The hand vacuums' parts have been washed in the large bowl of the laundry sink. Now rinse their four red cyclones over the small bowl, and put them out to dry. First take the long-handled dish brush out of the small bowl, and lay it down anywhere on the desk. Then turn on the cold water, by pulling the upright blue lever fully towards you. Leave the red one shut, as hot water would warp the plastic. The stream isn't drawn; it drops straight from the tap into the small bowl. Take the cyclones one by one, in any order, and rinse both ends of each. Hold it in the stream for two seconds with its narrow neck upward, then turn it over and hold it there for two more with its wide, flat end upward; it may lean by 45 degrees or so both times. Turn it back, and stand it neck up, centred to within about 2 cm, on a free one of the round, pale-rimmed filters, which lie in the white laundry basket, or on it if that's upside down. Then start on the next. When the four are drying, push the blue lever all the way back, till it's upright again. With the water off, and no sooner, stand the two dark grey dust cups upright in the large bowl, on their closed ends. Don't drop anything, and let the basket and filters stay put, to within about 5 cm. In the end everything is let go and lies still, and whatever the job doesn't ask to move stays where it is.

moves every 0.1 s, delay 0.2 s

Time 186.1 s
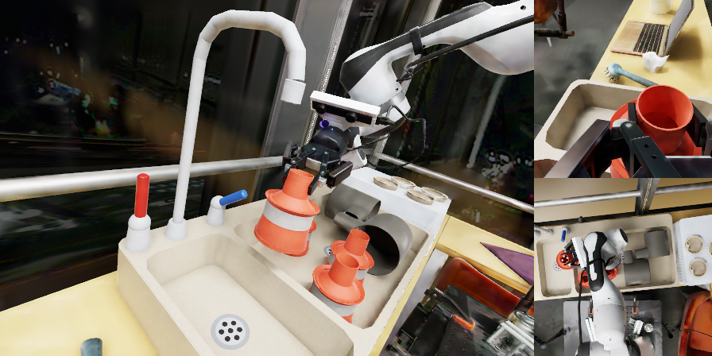C520 R519539355456540420412500548047e624450339

R482494463495490500490
R484493468496491500490
R485493471496492501490
R488493476496493501490
R490492479496494501490
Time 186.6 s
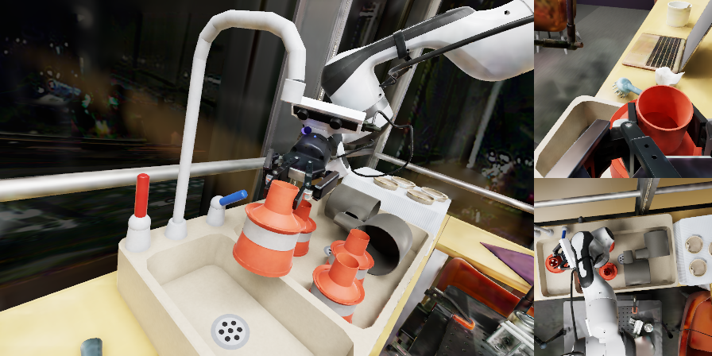C520 R512541342463535414408500540047e619454339

R492491482497494501490
R494490484497495501490
R495489487498495500490
R496489489498496500490
R496489490498496500490
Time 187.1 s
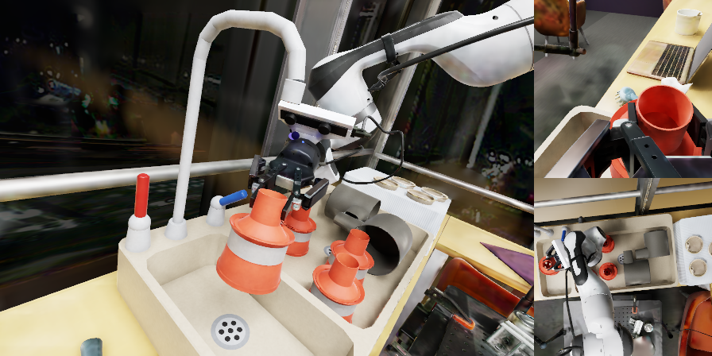C520 R508543335466532412406500535047e616457340

R497489489498496500490
R497489489498496500490
R498489491498496500490
R499489493498497500490
R501488496498497500490
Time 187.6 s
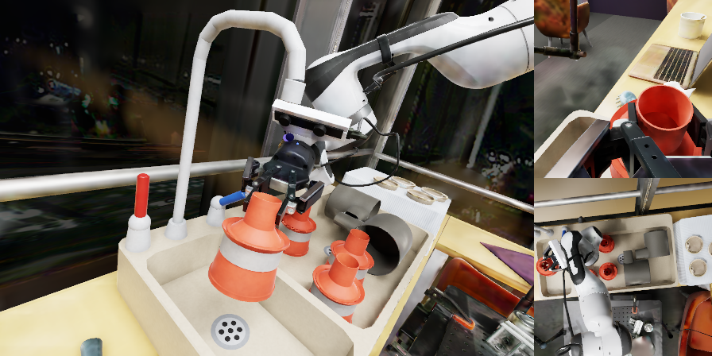C520 R506543332468531411406500533047e614458340

R502488497498497500490
R502487498499497500490
R502487498
R502489498
R502493498
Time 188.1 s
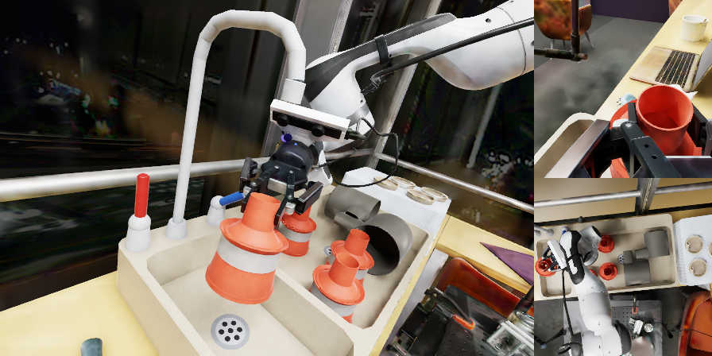C520 R505543331469530410405499532047e613459340

R502497498
R502499499
R502500499
hold
hold
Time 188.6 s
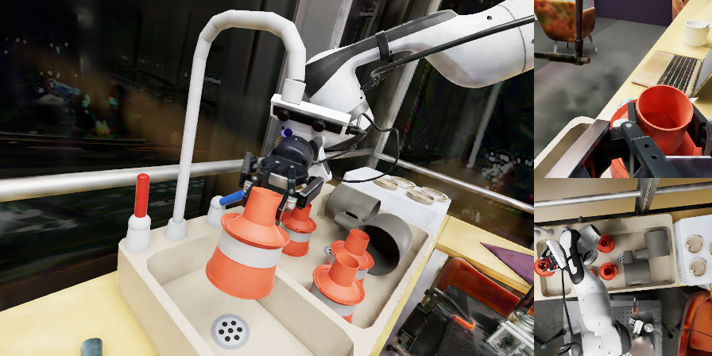C520 R505541330471529409405499530047e613459340

hold
hold
hold
hold
hold
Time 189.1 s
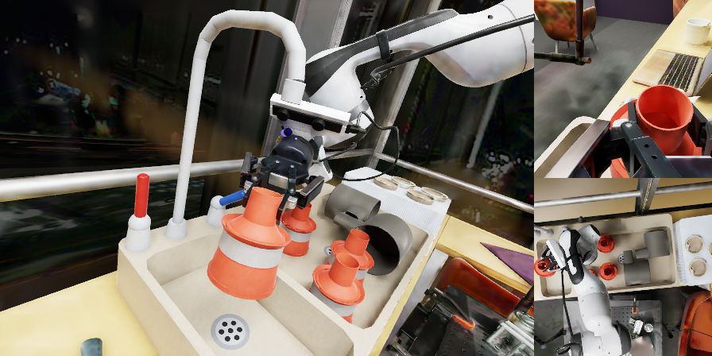C520 R505540330471530409405500530047e613459340

hold
hold
hold
hold
hold
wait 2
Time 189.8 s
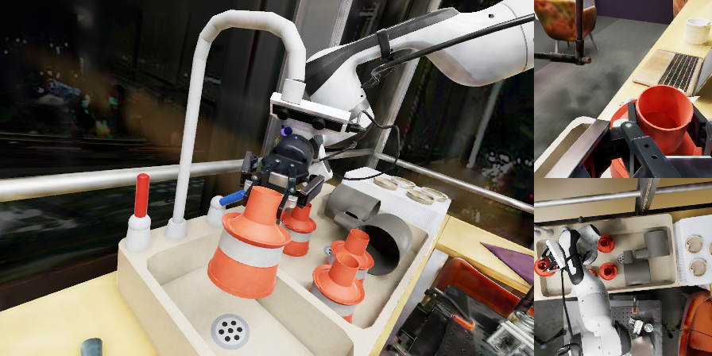C520 R505540330471530409405500530047e614458340

hold
hold
hold
hold
hold
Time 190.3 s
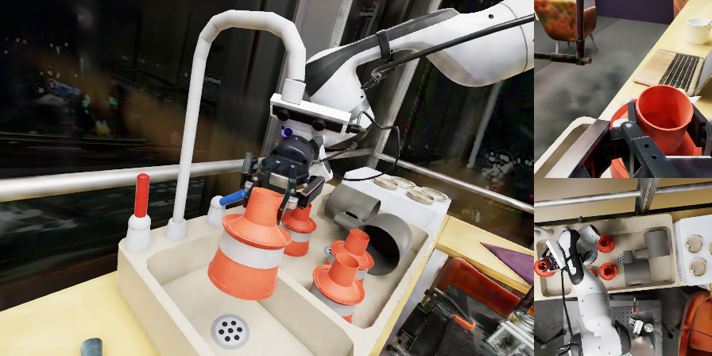C520 R506540330471530409405500530047e614458340

hold
hold
hold
hold
hold
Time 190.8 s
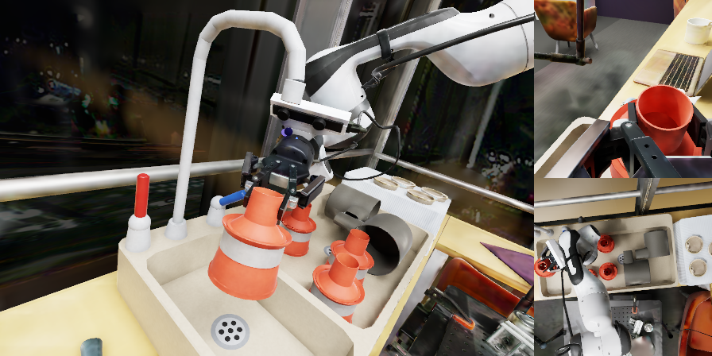C520 R506540330471530409405500530047e614458339

hold
hold
hold
hold
hold
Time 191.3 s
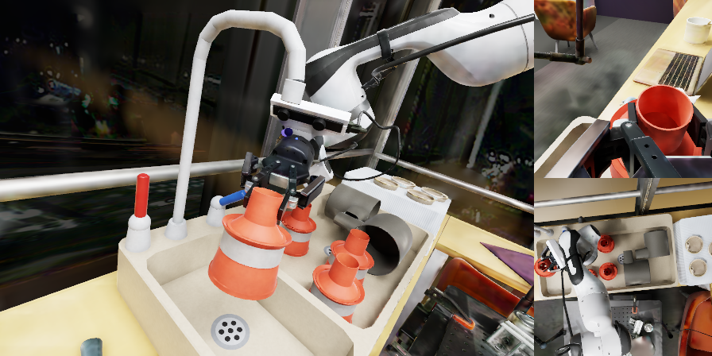C520 R506540330471530409405500530047e614458339

hold
R503500500504496520490
R505500500509492540490
R508499500512489556490
R509497499512488564490
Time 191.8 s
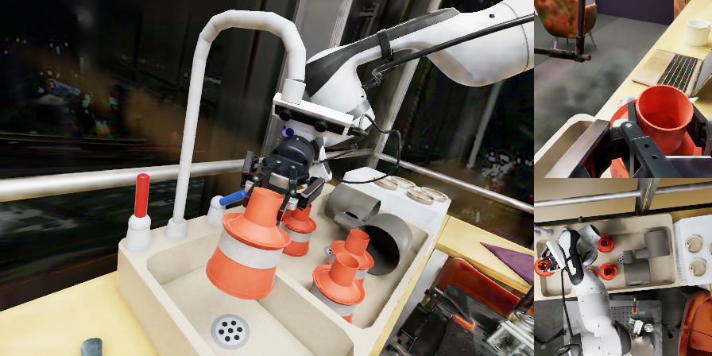C520 R506541330470530409405485526047e615458340

R508495499513488568490
R507495499513488569490
R504495500514489570490
R501495501514489571490
R498496504515491571490
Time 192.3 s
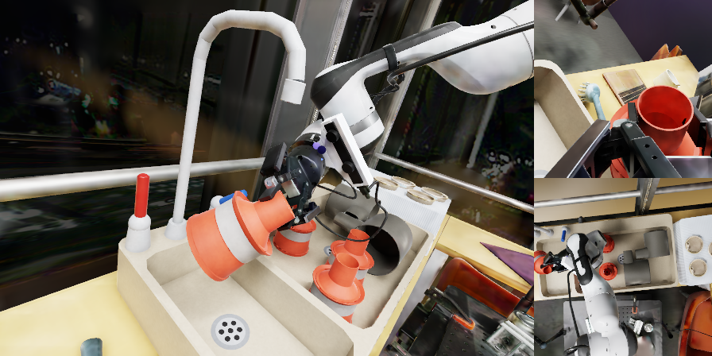C520 R511541330466523409438422503047e619458343

R496496506515492572490
R495496508515494572490
R495496510515495573490
R494496511515496573490
R494496513516497573490
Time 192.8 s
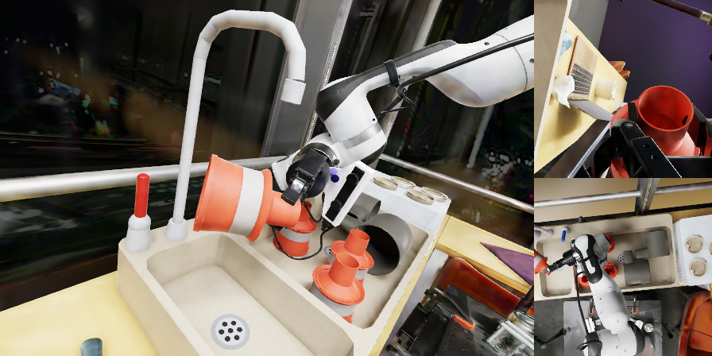C520 R513541331462513408520405478047e623461348

R494496514516497573490
R493495516516497574490
R492493515510497554490
R492492513504498534490
R493492511500499519490
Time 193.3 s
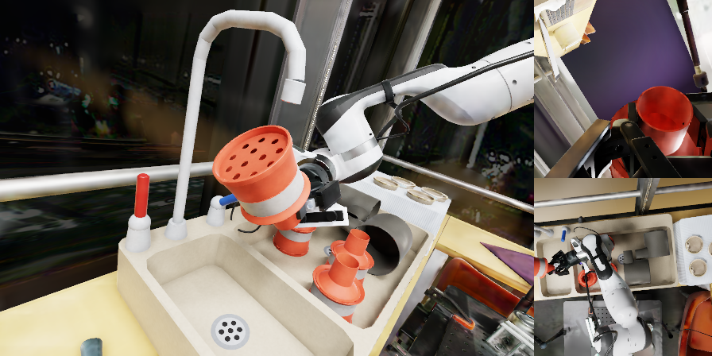C520 R513542333461503408584459463047e627468355

R494491509499499512490
R496491508498499509490
R497491507498499507490
R497493507498499506490
R498497506498500504490
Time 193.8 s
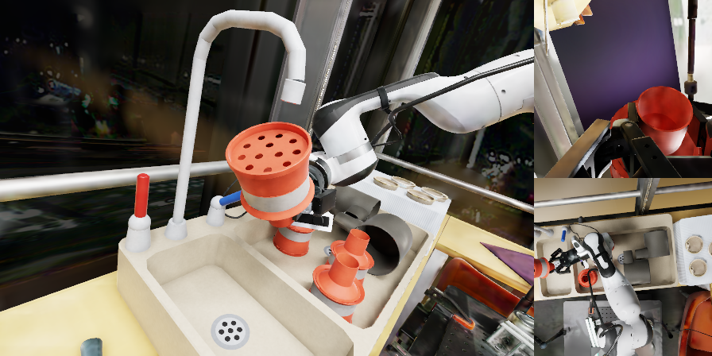C520 R512541334462499408590478463047e627473357

R499499504
hold
hold
R500500498
R500499498
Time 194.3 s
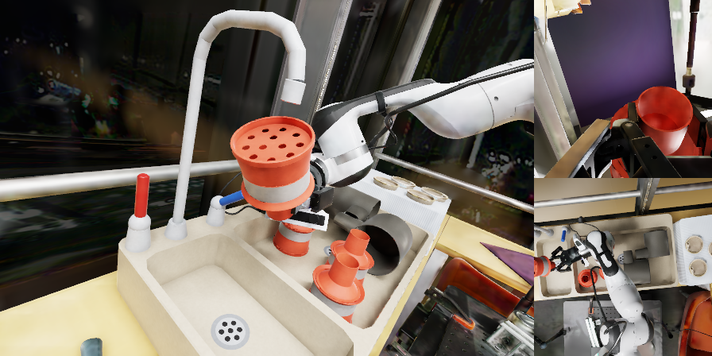C520 R511540336462495408591481463047e628476359

hold
hold
hold
hold
hold
hold
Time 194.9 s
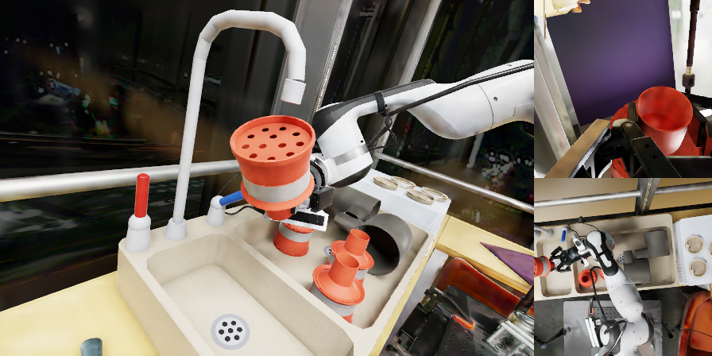C520 R511540336462495408591481463047e627476359

hold
hold
hold
hold
R501502499
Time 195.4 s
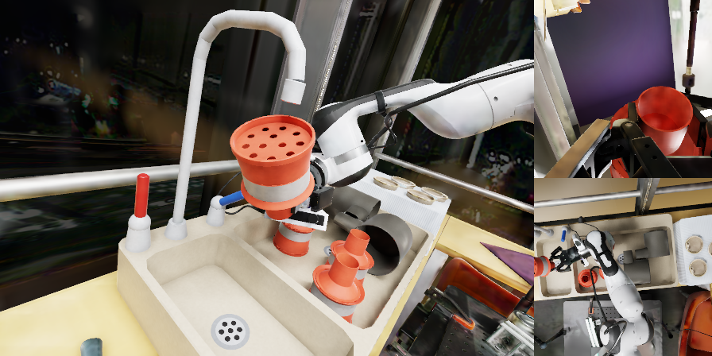C520 R511540336462495408591481463047e627476359

R501502499
R501502498
R500502498
hold
hold
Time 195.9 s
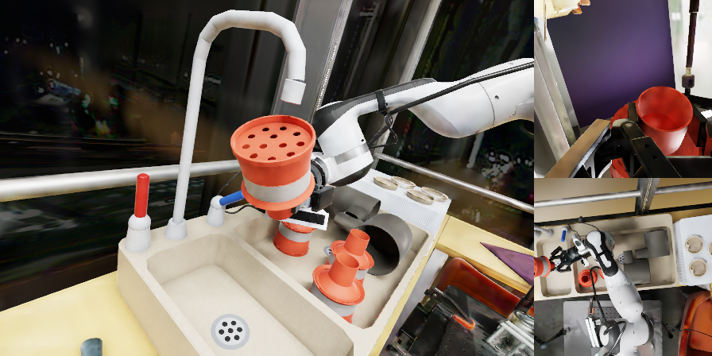C520 R511540336462495408591481463047e627476359

hold
hold
hold
hold
hold
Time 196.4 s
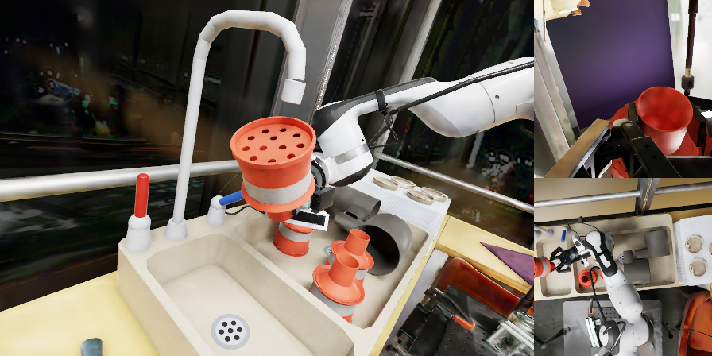C520 R512540336462496408591481464047e627475359

hold
hold
hold
R517500522509499495490
R535500543519498490490
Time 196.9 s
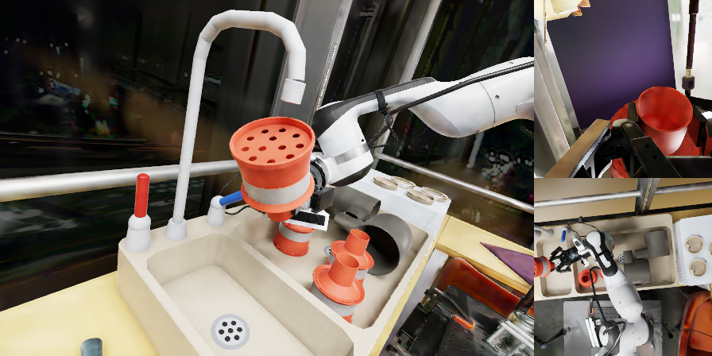C520 R511540336462496408591481463047e628474358

R552500562528497485490
R561495573533497483490
R565492574533496483490
R566492569532496482490
R566494565529496482490
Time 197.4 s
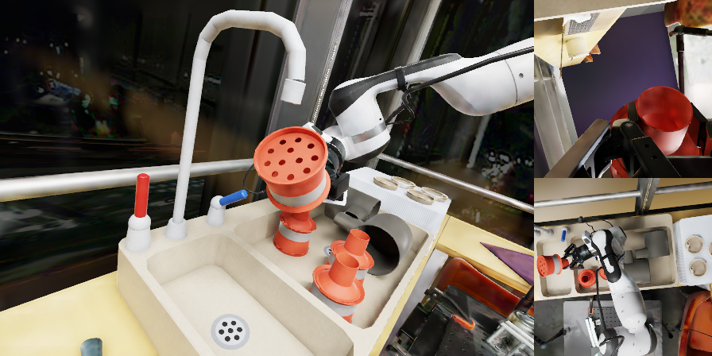C520 R527542356465530411588478458047e633463354

R567496562527497481490
R568496560524498481490
R569495560522499481490
R571494559520501481490
R571493558518502481490
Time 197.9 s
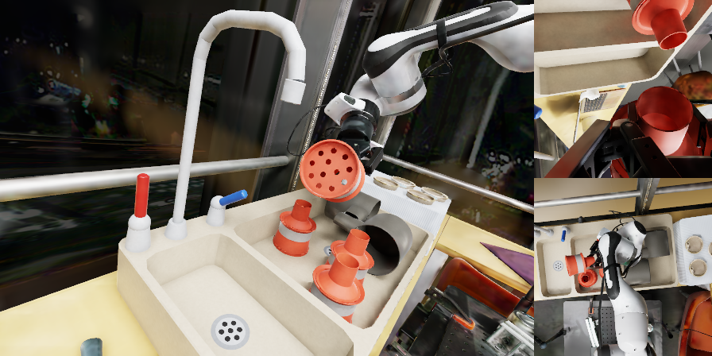C520 R549540379476565427583475451047e638450345

R572492557517502482490
R572491556516503482490
R572491555515504481490
R573491555515504481490
R572491554514505481490
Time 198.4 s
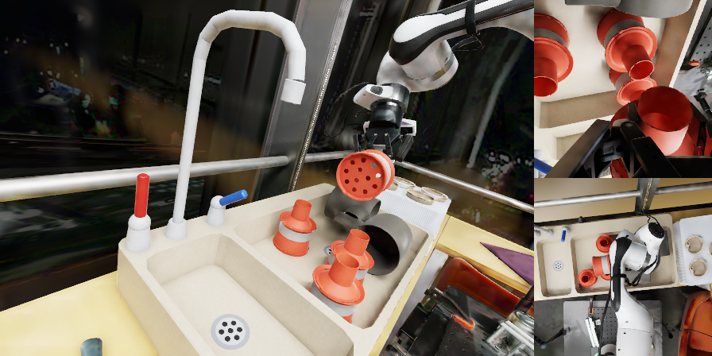C520 R576536401491585448575471440047e642443339

R572491554514505482490
R571491554514505482490
R570492555514505482490
R569493557515505482490
R567495558516505482490
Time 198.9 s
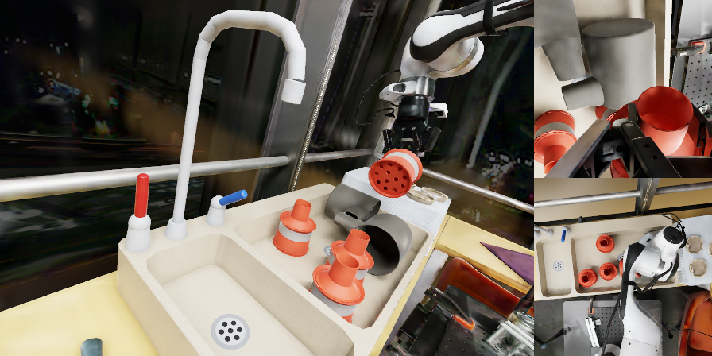C520 R605530420509594466563468429047e645440336

R566496559517505481490
R566496558517504481490
R565497558518503480490
R564497559518502480490
R562499559519502479490
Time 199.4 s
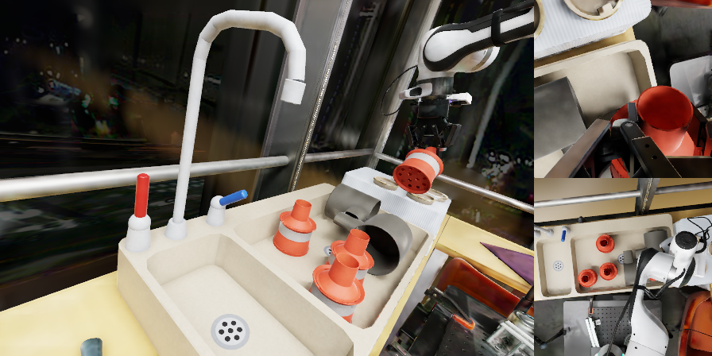C520 R632525440530594486550472418047e647440337

R561501560520501478490
R560504560521500477490
R559506560521498476490
R558508559521497475490
R557508559522497475490
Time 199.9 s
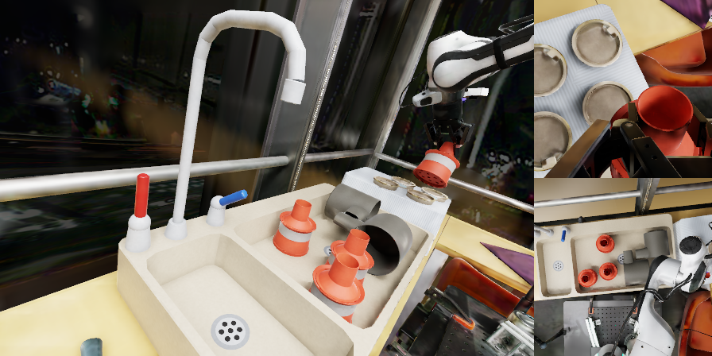C520 R659519459554584509541484410047e648441338

R554511558522496475490
R552513557521496475490
R535528544515496481490
R519541532510497487490
R503544522505497492490
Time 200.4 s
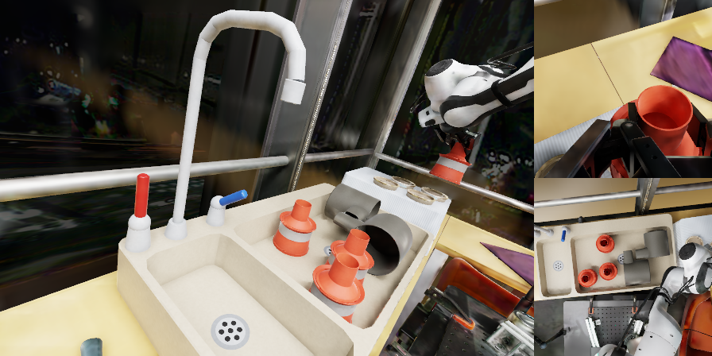C520 R683517477575558530539498408047e648445343

R495541516502497495490
R493535513501497496490
R494531512500497497490
R496524512500497497490
R497519512500497497490
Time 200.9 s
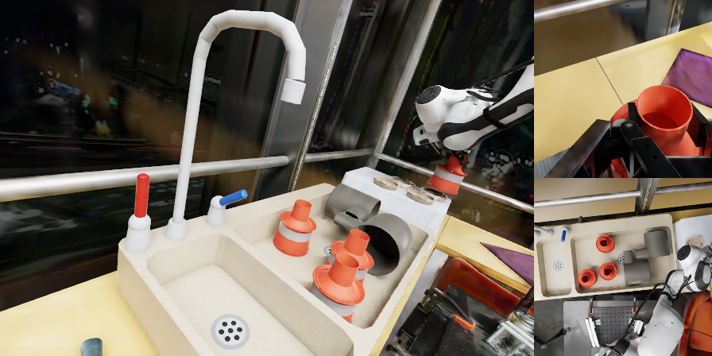C520 R686528481579552534539501408047e647451348

R497516511500497497490
R497514511500497497490
R496514511500497497490
R497513510500498497490
R497510508
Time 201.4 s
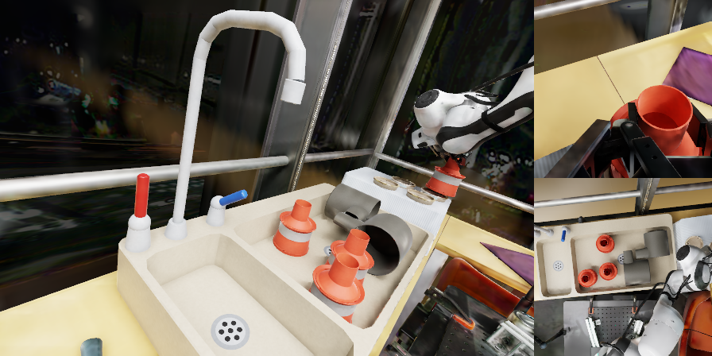C520 R686530482579551534540501408047e647452349

R498505507
R499500504
hold
hold
R501499498
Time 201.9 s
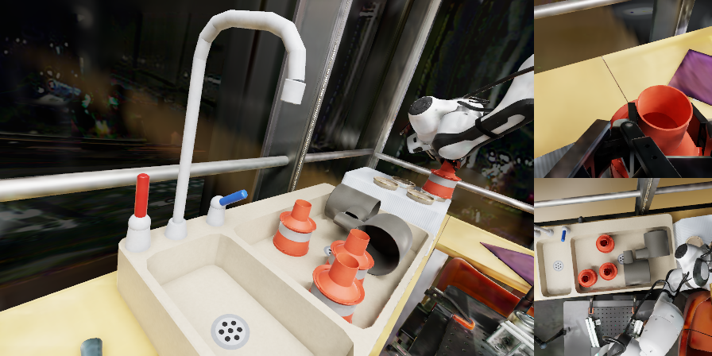C520 R685533485579549536541500409047e646454352

R501499498
R501499498
R501499498
R501499498
R501499498
R501499498
R501499498
R501500498
R500500498
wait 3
R499500498500500501519
R499500498500500500519
R499500499500500500519
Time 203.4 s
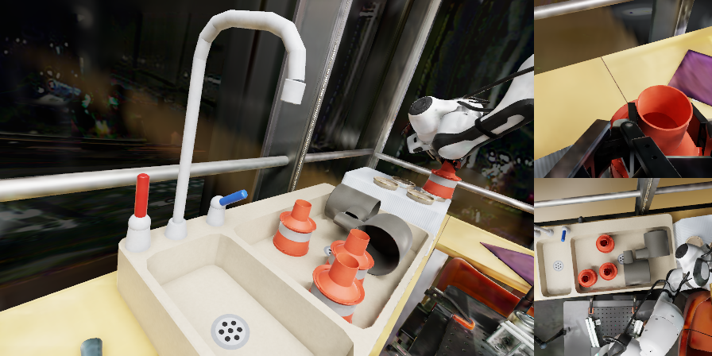C520 R686533484580549536541500409047e646455352

R499500499500500500512
R499502499
R499502499
R499502499
R500502499
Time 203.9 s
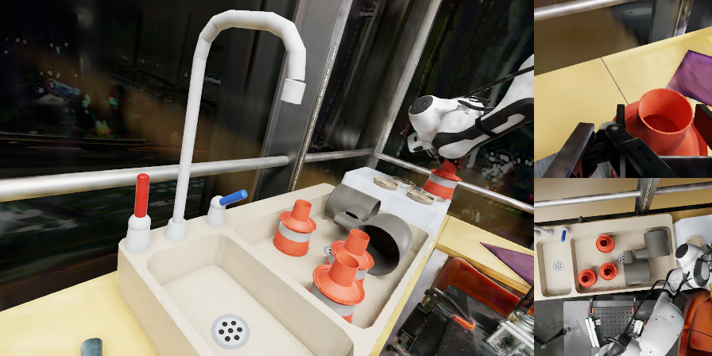C520 R685532484580549536541500409066e646454351

R500502499
R500502499
R500502499
R500502499
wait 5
R487480494500500501500
R473460488500501502500
R451458480503509512500
R433463473505516521500
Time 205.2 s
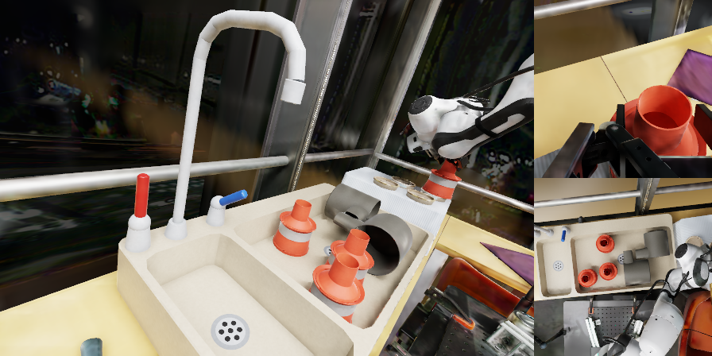C520 R684531484580549535540500409066e645454351

R422481472508523531500
R420496474510528536500
R421508476510533537500
R424513477509537536500
R425516475506541533525
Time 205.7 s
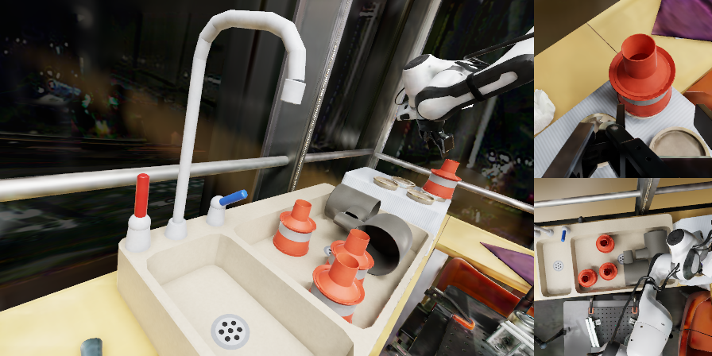C520 R657523473567571522514518403066e642448345

R424519474503543531525
R425522472499546528522
R427524470495547525513
R430525468490548522500
R433525467487548520500
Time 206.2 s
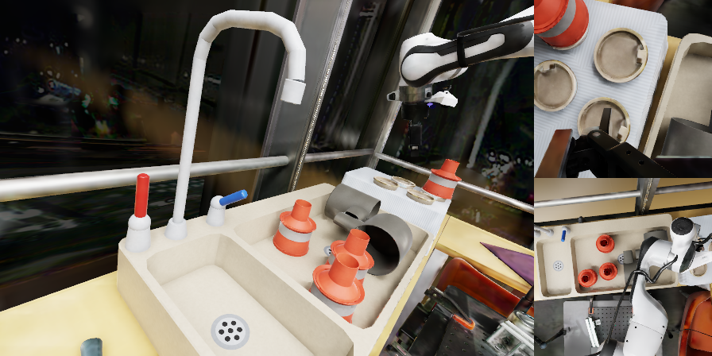C520 R628528458537593497454515413089e640451347

R434525467484548517500
R436526467482547515500
R436526468480546512500
R435527467478545510500
R434527468476543507500
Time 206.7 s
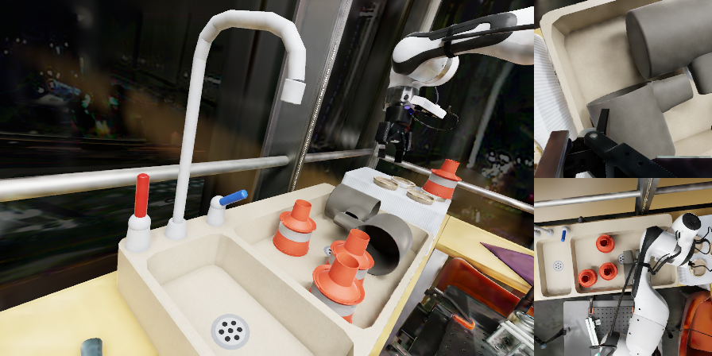C520 R599539439498593464409483461091e638458352

R434528467473541504500
R435530468471538501500
R435531469469536498500
R436532471467533496500
R435533473466532495500
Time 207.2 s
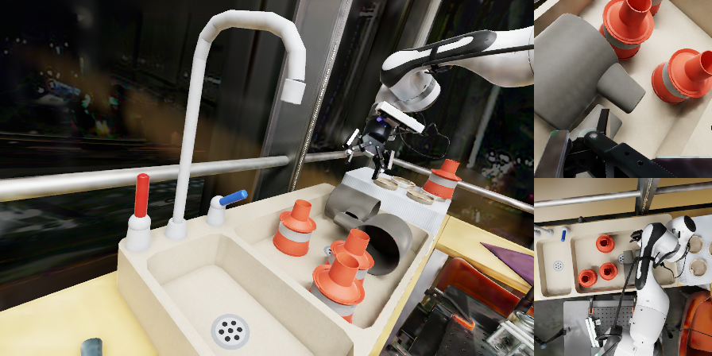C520 R575547426471578445404474513091e637464356

R435533475466530495500
R434533477466530494500
R454524489476522496500
R473517500487514497500
R490508507495507498500
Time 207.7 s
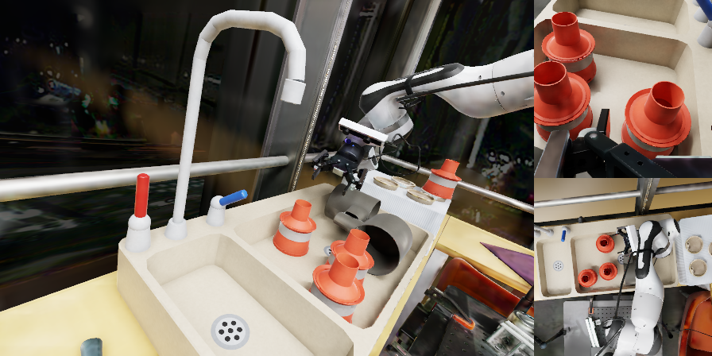C520 R550558412450552431417494555091e634475361

R497502511499505498500
R498500512500504499500
R499501511501503499500
R500502509
R500503507
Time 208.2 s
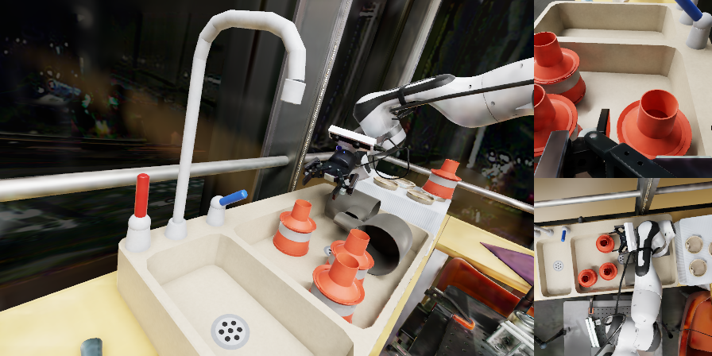C520 R546560411446547431421500562091e633479362

R500504504
R500504502
R500504501
R500503500
hold
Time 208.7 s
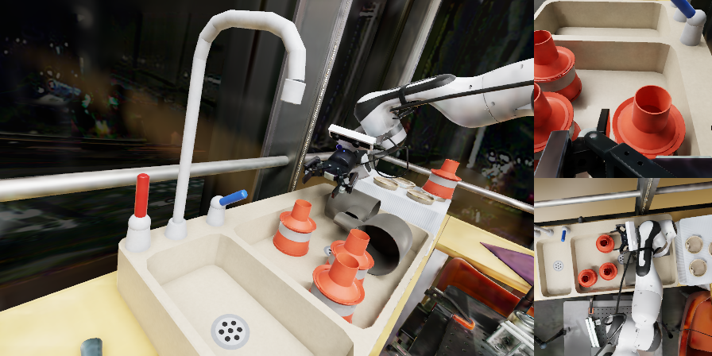C520 R546561413445548432422500563091e633479362

hold
hold
hold
hold
hold
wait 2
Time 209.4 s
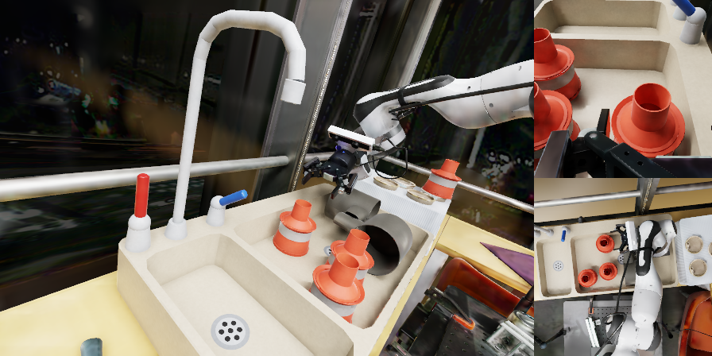C520 R546561413445548432422500563091e632480362

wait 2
R494508492500500500487
R488516486500500500487
R488518485500500500490
R487522483
R489521483
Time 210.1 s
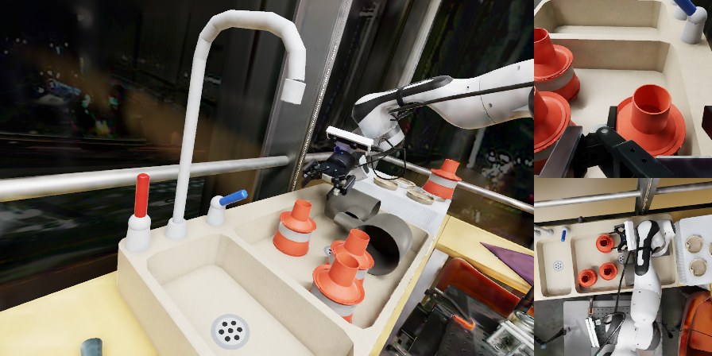C520 R543563411445548432422501563078e631480362

R491519485
R495514488
R496512490
R496510491
R496510491
